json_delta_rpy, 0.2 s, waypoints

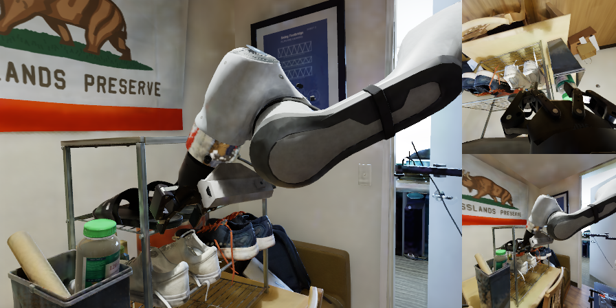R 554 303 456, 57 -7 -82, 19 98 5, 68. Camera 130 694 621, 60 -80 -6, -80 -60 -2

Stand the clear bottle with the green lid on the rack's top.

{"arm": {"position": {"x": 27.5, "y": 59.8, "z": 37.7}, "rotation": {"roll": -2.3, "pitch": -4.9, "yaw": -5.4}, "grip": 0.92}}
